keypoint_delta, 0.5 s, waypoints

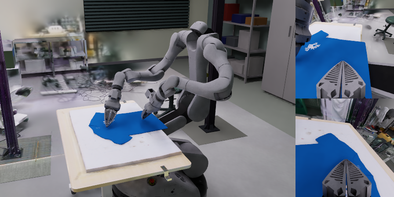R -249 781 1663, -19 69 -70, -97 -26 1, 0. L -30 780 1779, -42 76 49, 81 7 59, 0. Camera 828, 0 34 94, 100 0 0

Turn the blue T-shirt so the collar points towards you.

R501511500498499501498499501 L500510500501499500501499500
